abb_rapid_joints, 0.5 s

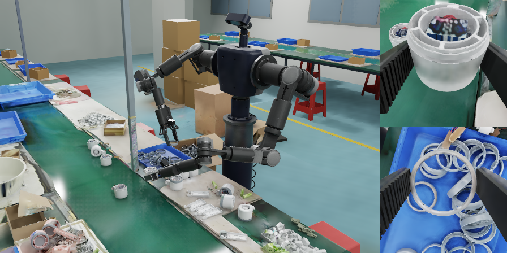R joints -35 69 34 -96 74 95 -46, 385 -91 131, -11 37 -92, 95 32 2, 59. L joints -117 -85 106 -79 -65 69 62, 638 139 108, 27 -84 -47, -95 -30 -1, 58. Camera 1331 1482 892, -52 -78 -34, -83 56 0
T_ROB_R: MoveAbsJ [-34.6,69.3,34.3,-95.6,74.1,94.8,-46.1], vmax, fine, tool0;
T_ROB_R: g_MoveTo 58.6;
T_ROB_L: MoveAbsJ [-117.0,-84.5,106.0,-79.0,-64.7,69.4,61.5], vmax, fine, tool0;
T_ROB_L: g_MoveTo 57.5;

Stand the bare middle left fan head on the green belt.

T_ROB_R: MoveAbsJ [-40.0,57.9,33.4,-95.9,78.4,93.8,-70.1], vmax, fine, tool0;
T_ROB_R: g_MoveTo 17.7;
T_ROB_L: MoveAbsJ [-121.8,-91.7,102.0,-65.0,-51.6,52.5,55.9], vmax, fine, tool0;
T_ROB_L: g_MoveTo 16.3;
